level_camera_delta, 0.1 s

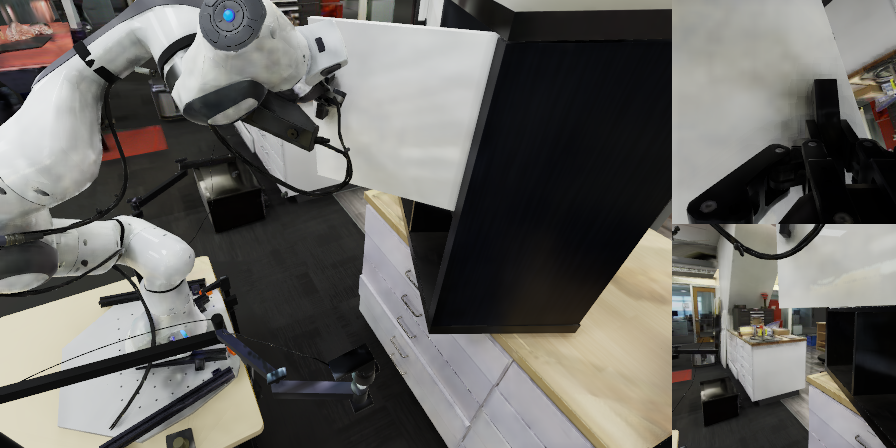R -21 263 700, 26 55 80, -88 -20 43, 18. Camera 843, 1 64 77, 100 -2 0

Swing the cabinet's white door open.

R501498499500501499526
